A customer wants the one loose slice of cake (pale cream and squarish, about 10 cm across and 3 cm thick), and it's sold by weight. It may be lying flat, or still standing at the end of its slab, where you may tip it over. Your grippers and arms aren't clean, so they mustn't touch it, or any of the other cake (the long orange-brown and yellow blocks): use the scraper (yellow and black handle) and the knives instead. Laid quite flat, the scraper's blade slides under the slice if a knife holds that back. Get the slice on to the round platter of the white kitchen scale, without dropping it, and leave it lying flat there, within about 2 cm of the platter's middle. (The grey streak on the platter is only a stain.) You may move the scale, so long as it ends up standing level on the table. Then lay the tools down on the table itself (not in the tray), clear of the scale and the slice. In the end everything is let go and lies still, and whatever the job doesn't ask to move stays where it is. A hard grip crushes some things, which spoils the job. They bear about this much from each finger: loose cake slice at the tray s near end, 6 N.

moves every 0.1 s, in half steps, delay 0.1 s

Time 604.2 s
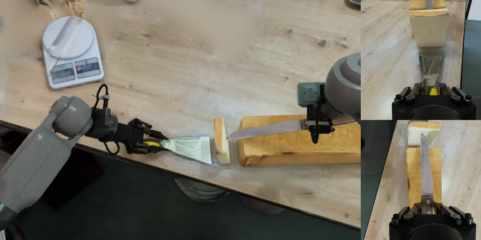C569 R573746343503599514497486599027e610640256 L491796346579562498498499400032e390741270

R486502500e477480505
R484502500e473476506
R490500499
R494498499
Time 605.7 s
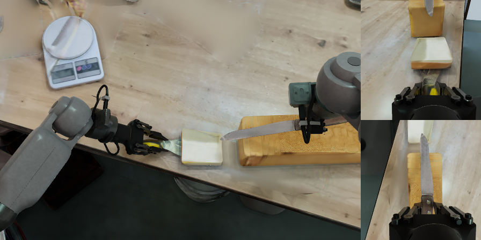C569 R570745343503599513497487599027e606636257 L491796345579562497497499400032e390741270

R541476524503502506490 L494482503501498492490
R538478521503502506490 L494484501499500494490
R530482514e505502493 L498486500499500494490
R524486513e501500496 L499486504
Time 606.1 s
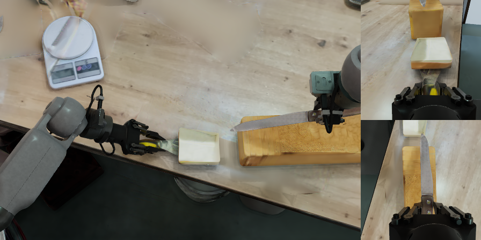C569 R577741347499599514497486599027e608637255 L489794345581559497497499400032e389741269

R519488511500502502490 L497490504503500496490
R515490508 L498490502
R515492508502502502490 L498490502501500496490
R515494508 L500488502
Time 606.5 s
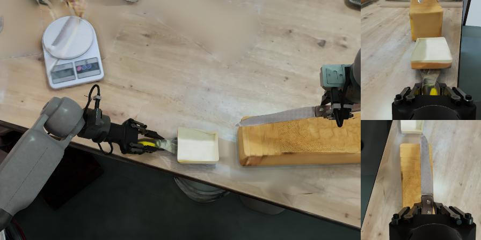C569 R580739349498599514498486599027e608637254 L488793345582557497497500400032e389741268

R515492508499500504490 L500490502501498496490
R515492508 L500492502
R511496506 L502492502
R506500501 L504492503
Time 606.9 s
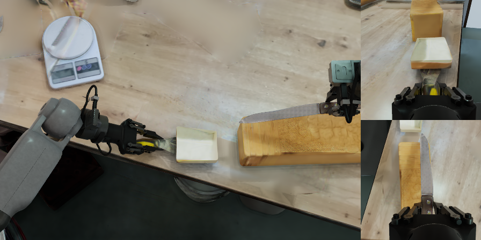C569 R582737350497599514498486599027e609637254 L487793345583556498498500400032e388741267

R502502500 L504492503
L502492502
L502494500
hold
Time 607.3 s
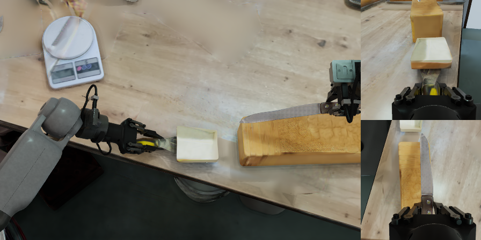C569 R583737350497599514498486599027e609637254 L488792345583556498497500400032e388741268

hold
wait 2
R498508514502500502490 L493494507
R494516527501500506490 L484486512
R488528545501500510490 L473476521
